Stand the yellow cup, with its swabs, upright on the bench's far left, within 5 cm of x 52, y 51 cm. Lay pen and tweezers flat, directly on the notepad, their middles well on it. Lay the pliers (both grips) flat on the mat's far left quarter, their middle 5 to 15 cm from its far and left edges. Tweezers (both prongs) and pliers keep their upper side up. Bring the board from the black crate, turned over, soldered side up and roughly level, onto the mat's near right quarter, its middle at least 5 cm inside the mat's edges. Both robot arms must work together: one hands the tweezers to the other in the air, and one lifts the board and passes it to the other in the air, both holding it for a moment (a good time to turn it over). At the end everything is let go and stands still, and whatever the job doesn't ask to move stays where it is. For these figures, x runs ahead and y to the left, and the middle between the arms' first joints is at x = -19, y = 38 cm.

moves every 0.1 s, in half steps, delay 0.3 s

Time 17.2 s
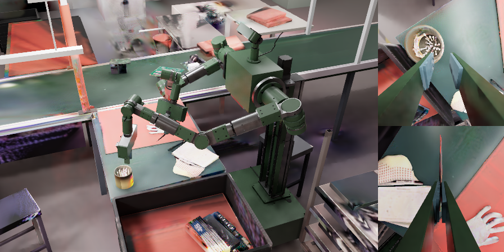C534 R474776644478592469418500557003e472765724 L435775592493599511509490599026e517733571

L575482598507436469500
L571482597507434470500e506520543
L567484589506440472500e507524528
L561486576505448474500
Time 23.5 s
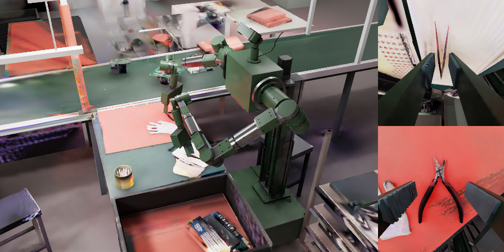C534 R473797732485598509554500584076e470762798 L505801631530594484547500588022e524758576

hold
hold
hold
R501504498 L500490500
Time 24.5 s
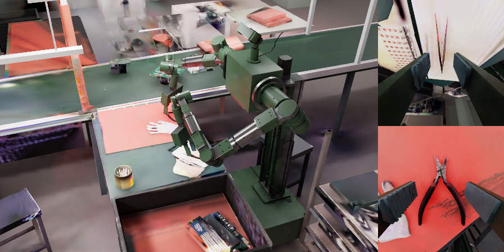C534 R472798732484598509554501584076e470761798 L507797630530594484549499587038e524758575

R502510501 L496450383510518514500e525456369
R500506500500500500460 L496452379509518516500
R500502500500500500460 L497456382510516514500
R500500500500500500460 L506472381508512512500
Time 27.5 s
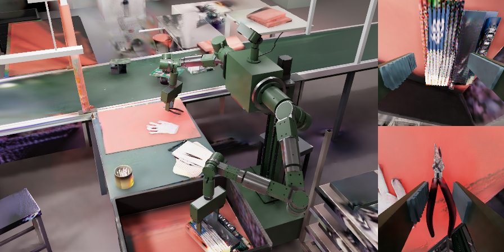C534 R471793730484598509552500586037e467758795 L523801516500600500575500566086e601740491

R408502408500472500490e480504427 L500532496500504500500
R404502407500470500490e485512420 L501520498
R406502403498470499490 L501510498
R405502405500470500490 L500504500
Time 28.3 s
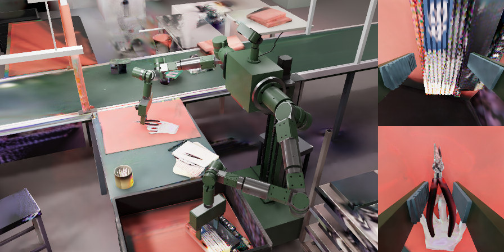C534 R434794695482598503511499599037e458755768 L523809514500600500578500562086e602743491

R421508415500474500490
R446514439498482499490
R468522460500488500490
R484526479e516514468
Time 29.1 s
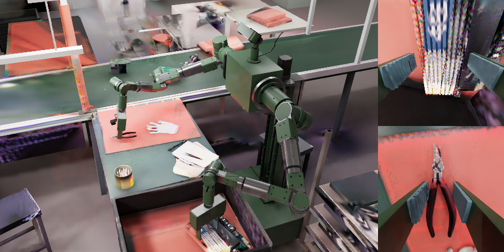C534 R408799668482598497482500598037e462756736 L523809514500600500578500562086e602743491

R498502499500500500535e517518483
R503502497498500499527
R500500500500500500507
hold
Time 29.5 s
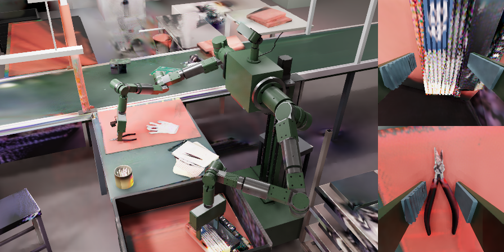C534 R407801668482598497481499598055e464759734 L523809514500600500578500562086e602743491

Re507506494
Re507508494
hold
hold
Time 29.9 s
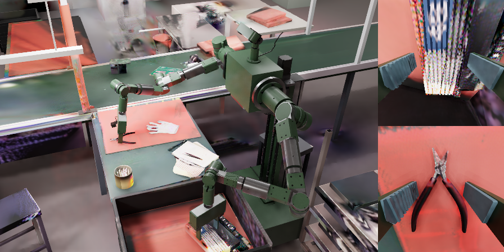C534 R408802668482598497482500598071e465760733 L523809514500600500578500562086e602743491

hold
hold
R500490500
R500480500
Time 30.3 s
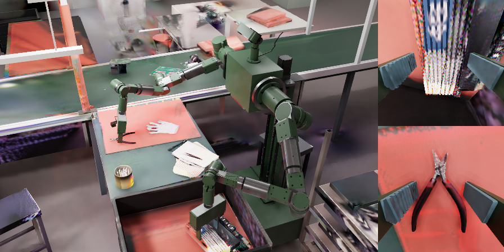C534 R407801668482598497481500598072e465761733 L523809514500600500578500562086e602743491

R516470497500496500500
R531462492500494500500e510506485
R561468486501488496460e520520480
R586478481502482494460
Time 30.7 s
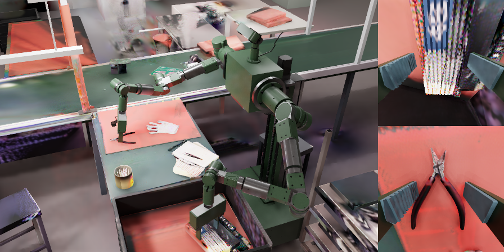C534 R409800668483599498481499598072e466761732 L523809514500600500578500562086e602743491

R606490478502476494465
R618498475503474492483
R622502475503474492493
R623500473503474492500
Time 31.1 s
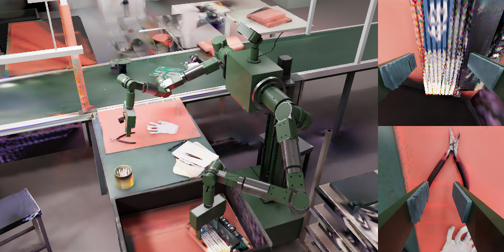C534 R423792665485599497471499596032e469763729 L523809514500600500578500562086e602743491

R620500474503474492500
R625500474505472493500
R620500474505474493500
R620500474503474492500
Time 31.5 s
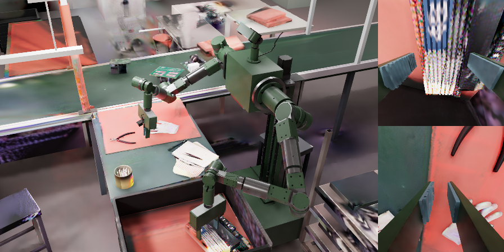C534 R449792660491600497452499588021e475770725 L523809514500600500578500562086e602743491

R598504479502478494500
R578508484501482496500
R547508490501490498500
R521508495501496498500
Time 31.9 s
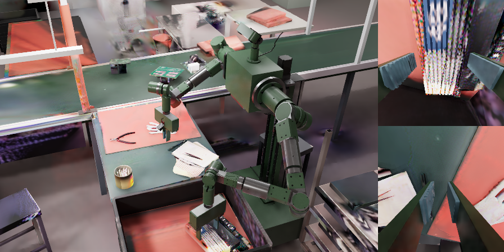C534 R473793655497600498438500578021e481773719 L523809514500600500578500562086e602743491

R510504497e492494504
Re488492504
hold
hold
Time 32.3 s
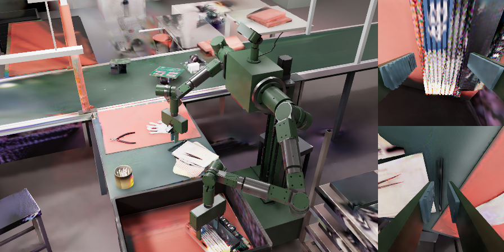C534 R484795652499600499431500572021e483774717 L523809514500600500578500562086e602743491

hold
hold
hold
R499502502 L500502500
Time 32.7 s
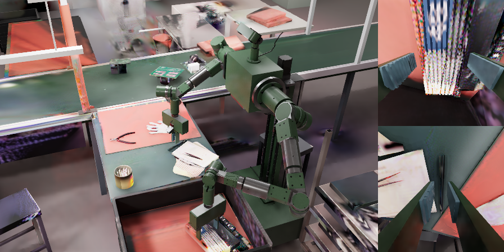C534 R484795652499600499431500572021e482773718 L523809514500600500578500562086e602743491

R501506503 L500504500
R502510505 L497508501
R504514508e487498517 L497508501500498500500
R504516508e484496520 L499510502
R503518510 L500512500
R502516507 L500510500
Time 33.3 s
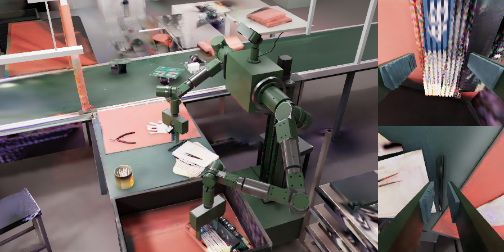C534 R485796653499600499431500572021e481774719 L523810514500600500578500563086e602743492

R502516507502502501500 L500510500
R502512505 L500512500
R502508501e485490512 L500512500
R500504500e481486512 L500510500
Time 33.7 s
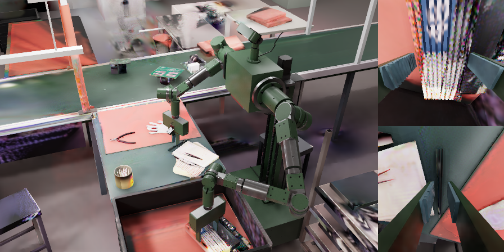C534 R485799654499600499431500572021e480774722 L523812514500600500578500563086e602744492

L500512500
L500510500
L502506501
hold
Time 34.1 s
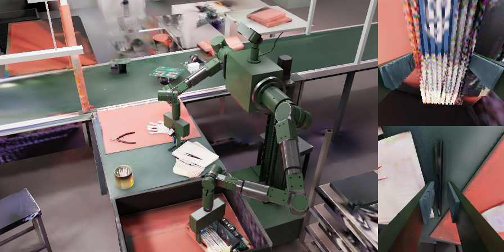C534 R486801655499600500431499573021e478774724 L522815514500600500577500563086e602745492

Re492494504
Re492494504
hold
hold
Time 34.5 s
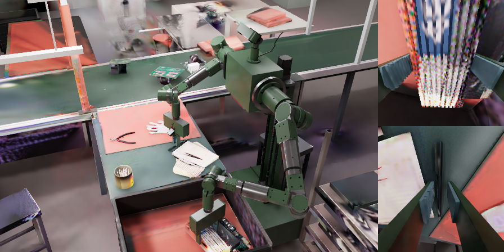C534 R486801655499600500431500573021e478774724 L523816514500600500577500563086e602745492

hold
R499502502
R499506502
R499506502
R499506502
R500506500
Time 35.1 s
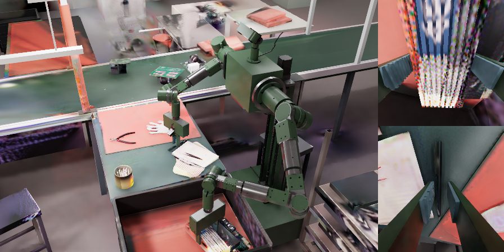C534 R485801655499600500432499573021e477773724 L523816514500600500577500563086e602745492

Re489492507
R500504500e488490508
R497506501
R500504500
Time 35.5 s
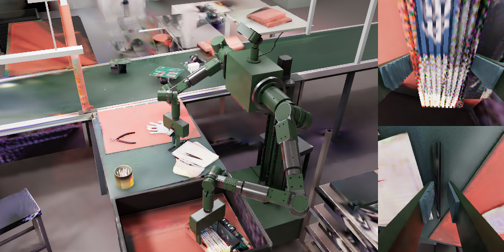C534 R485802655499600500431499573021e477773725 L523816514500600500577500563086e602745492

R500504500
R500506500
R500506500
R499506502
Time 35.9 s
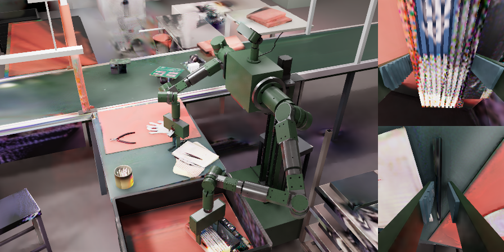C534 R485803655499600500431500573021e476772726 L523816514500600500577500563086e602745492

R499506502
hold
R500504500
R500506500
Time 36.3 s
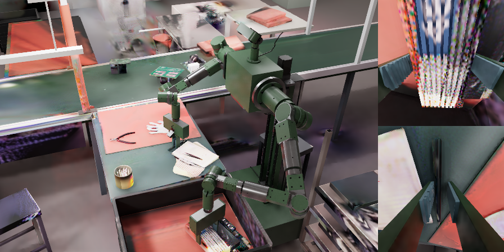C534 R485804655499600499431499573021e476772726 L523816514500600500577500563086e602745492

R500504500
R500504500e493494506
R500500500
R500500500
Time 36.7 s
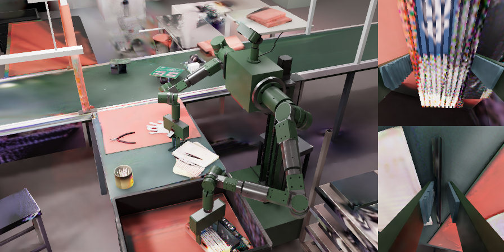C534 R485804655499600499431500573021e476773726 L523816514500600500577500563086e602745492

hold
hold
R500502500500500500479 L500500500500500500460
R500502500500500500479 L500500500500500500460
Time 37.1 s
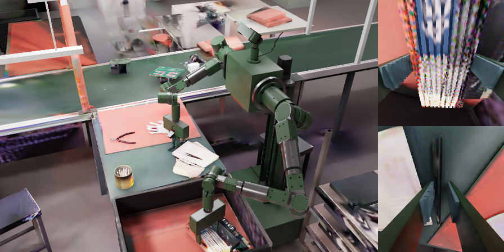C534 R485804655499600499431500572020e475772727 L523816514500600500577500563086e602745492

R500500500500500500491 L498500499500500500460
R500500500500500500491 L500500500500500500460
R500502500500500500491 L500500500500500500460
hold
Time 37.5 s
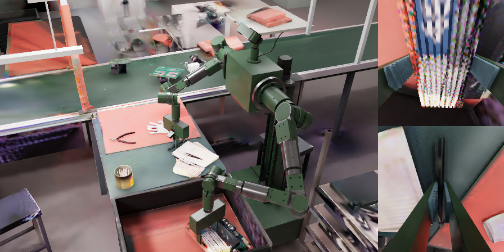C534 R485804655499600499431500572009e475772727 L523816514500600500577500563079e602745492

R500492500 L500498500
R500484500 L500496500
R505474498500508500492 L499490502
R512466496500516500492 L498482506
R526470486500532500492 L495474513
R536480479500546500492 L491468518
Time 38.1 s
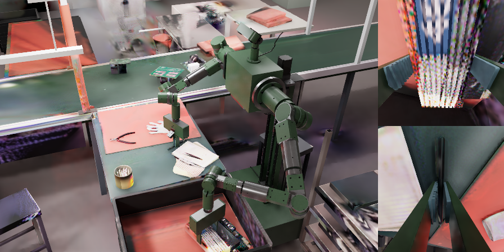C534 R485804655499600500431499573009e475772727 L523816514500600500577500563079e602746492

R548490475498558499492 L490458520
R555498471498566499492e539514459 L492450521
R558500470501568498492e539510459 L493440514
R555500471500568500492 L495434507
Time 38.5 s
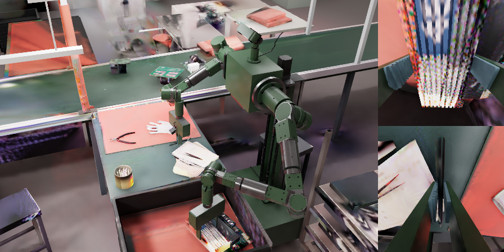C534 R491798652498600500457499590009e479772719 L522811517501600500578499563080e600744492

R555500471500566500492 L497426503
R555500471501566498492 L497420501
R546506474498552499492e526504476 L497430501
R535512481500540500492 L498440499
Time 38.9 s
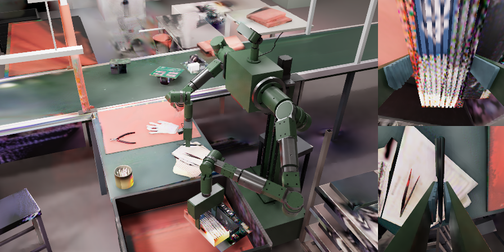C534 R502797646498600500509500600009e489775710 L521799520501600500578499563079e596741492

R521516489500526500492 L498458499
R511520493500512500492 L498474499
R504516500e476490512 L500488500
R502512501e465484515 L500494500
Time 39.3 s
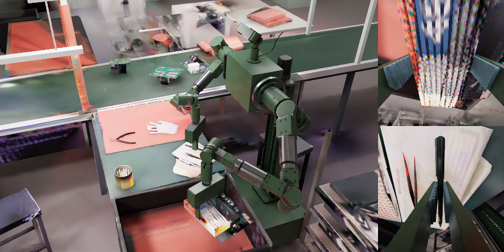C534 R511799641499600500545501589009e496777705 L521785520501600500578499563079e594736491

R497506501500498500514
R498502499500500500512
hold
Re488492504
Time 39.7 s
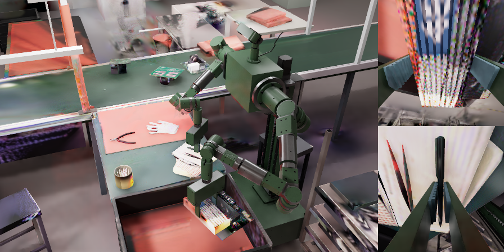C534 R513802641500600500548501588012e494777706 L521783520501600500578499563079e593735491

Re488492504
hold
hold
hold
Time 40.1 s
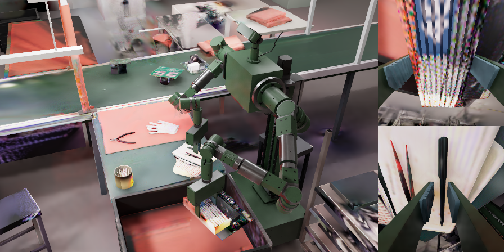C534 R513802641500600500548500588021e493776706 L521782520501600500578499563079e593734491

hold
R500490500 L493490506502504505490
R500480500 L484480513507510509490
R489470496498488510534 L470460529516520519490
R479464494497478520534e462452488 L457440542522526527490
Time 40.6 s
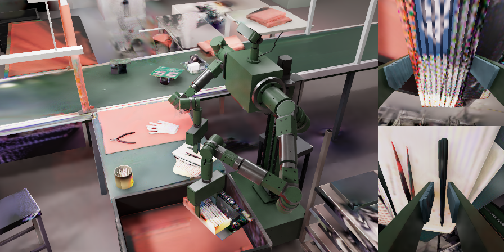C534 R512802641500600500548500588021e492775706 L521782520500600500578499563079e594734491

R464470489494464532518e453444493 L446424553527532536490
R450480486495450543500 L442416559532536540490
R444488484495444549500 L439414561532536540490
R441492480493440553500e469482520 L437410562534538540490
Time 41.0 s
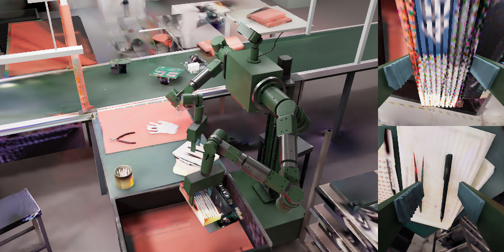C534 R509796640489599498537506593054e488769705 L513772528485598515587506548079e595734490

R439492481493440553500e473496533 L438410564534538540490
R443492481493442553500 L438412562532536540490
R442492483493440553500 L438408564534538540490
R442492483493440553500e466522581 L440408563534538540490
